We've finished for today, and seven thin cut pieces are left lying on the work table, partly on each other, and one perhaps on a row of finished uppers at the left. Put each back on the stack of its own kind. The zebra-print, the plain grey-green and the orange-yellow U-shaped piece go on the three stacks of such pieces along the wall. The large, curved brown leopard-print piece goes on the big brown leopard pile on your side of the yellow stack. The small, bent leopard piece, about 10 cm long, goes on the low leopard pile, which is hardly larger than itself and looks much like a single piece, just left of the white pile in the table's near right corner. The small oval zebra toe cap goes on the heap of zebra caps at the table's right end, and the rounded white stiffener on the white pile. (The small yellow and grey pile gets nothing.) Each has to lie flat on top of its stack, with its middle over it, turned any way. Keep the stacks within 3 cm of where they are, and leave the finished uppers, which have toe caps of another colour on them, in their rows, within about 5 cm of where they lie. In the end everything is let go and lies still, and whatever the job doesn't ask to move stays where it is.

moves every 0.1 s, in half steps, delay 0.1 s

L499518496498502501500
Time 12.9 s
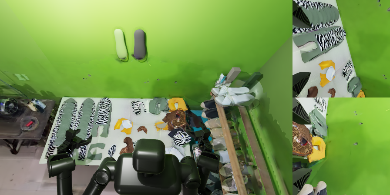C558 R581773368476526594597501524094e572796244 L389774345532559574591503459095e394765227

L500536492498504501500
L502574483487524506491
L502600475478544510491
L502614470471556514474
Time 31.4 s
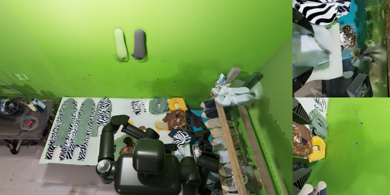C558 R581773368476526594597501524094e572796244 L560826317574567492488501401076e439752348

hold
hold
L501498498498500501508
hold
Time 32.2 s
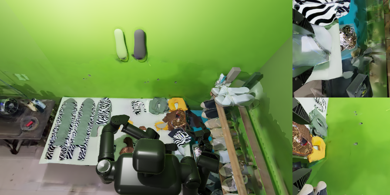C558 R581773368476526594597501524094e572796244 L560825317574567491488501401073e439752348

L493486504500502500514
L486472510
L459458534504508514506
L435452550505516526500
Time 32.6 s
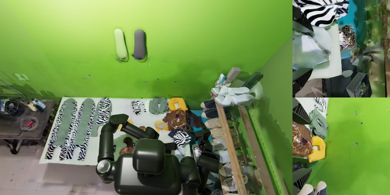C558 R581773368476526594597501524094e572796244 L555822318570570488484499401085e437746349

L421444575513522532506e474396513
L410450580514526538508e483394507
L420454573513522534511
L428460573515518527507
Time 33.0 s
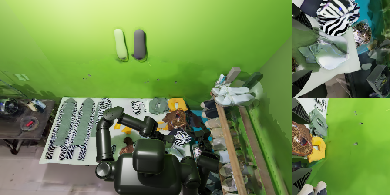C558 R581773368476526594597501524094e572796244 L538813330548586482466499406090e434728351

L441470557511512520500
L449476549507506513500
L463484533504504507500e472488495
L473488524e472500497
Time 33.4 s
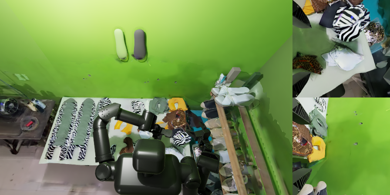C558 R581773368476526594597501524094e572796244 L528808340537592484460500408094e431717350

L489492507
L497498505
hold
hold
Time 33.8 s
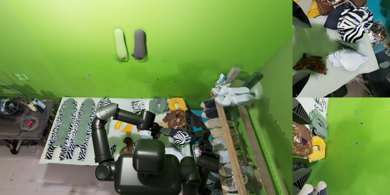C558 R581773368476526594597501524094e572796244 L526807341537591483460500408094e427717349

L491486506
L482476511501500498500
L458502528499502490500
L433534536494506485500
L409572539488506485500
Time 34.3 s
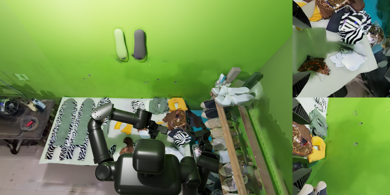C558 R581773368476526594597501524094e572796244 L519807346542589482457502410094e418720346

L412584536487508481500
L421588531487506483500
L432584526488504487500
L453572517492502492500
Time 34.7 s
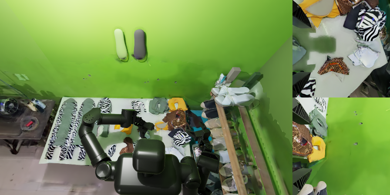C558 R581773368476526594597501524094e572796244 L505822352552581472451501413094e403731341

L465564516495500495500
L483546507
L488536503
L498518499
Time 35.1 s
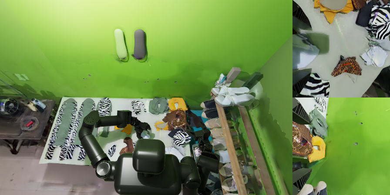C558 R581773368476526594597501524094e572796244 L500832355554579470451500413094e401738340

L499508498
hold
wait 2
L499504498498500501500
L500506500495500503500
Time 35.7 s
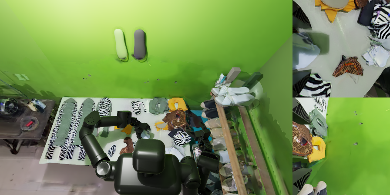C558 R581773368476526594597501524094e572796244 L500833355554579470451500413094e402739340

L500506500495500503500
L501506502
L500506500
L499508498
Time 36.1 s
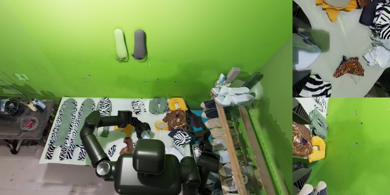C558 R581773368476526594597501524094e572796244 L500834355553579468451498413094e403739340

L499506498
L500504500
L502502501501500498500
L501502502503500497500
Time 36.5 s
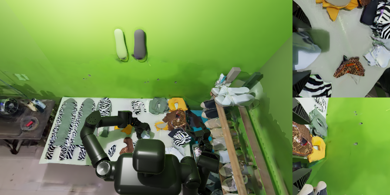C558 R581773368476526594597501524094e572796244 L500835355553579468451498413094e403740340

L498502501
L498502499502500499500
L500502500504500499500
L498504501
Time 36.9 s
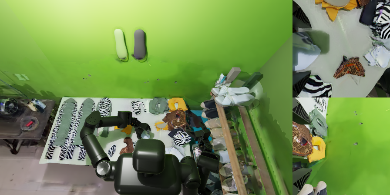C558 R581773368476526594597501524094e572796244 L500835354554579469451500413094e402740340

L500500500500500500500
hold
hold
hold
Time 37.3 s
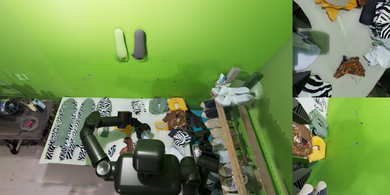C558 R581773368476526594597501524094e572796244 L500835354554579469451500413095e402740340

L499498502
L497496503
L495496503502500499494
L495496505502500499494
L499496502502500499488
L501496502502500499488
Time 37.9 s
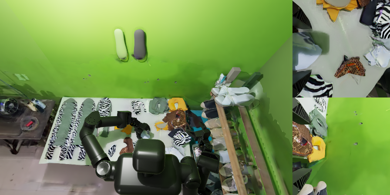C558 R581773368476526594597501524094e572796244 L499834355554579470450500413090e402739340

L499498502502500499488
L499502502500500500488
L497498503500500500488
L497492503500498500488
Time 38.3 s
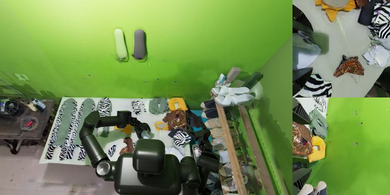C558 R581773368476526594597501524094e572796244 L500833355554578469450500413083e401738340

L499470502502498499494
L501448502502500499494
L503460503502500499494
L503482505502500499504
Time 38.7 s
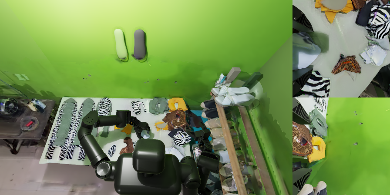C558 R581773368476526594597501524094e572796244 L499827355554579470451500413082e400736339

L502496501
hold
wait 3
L516490492499498498508
L531482484
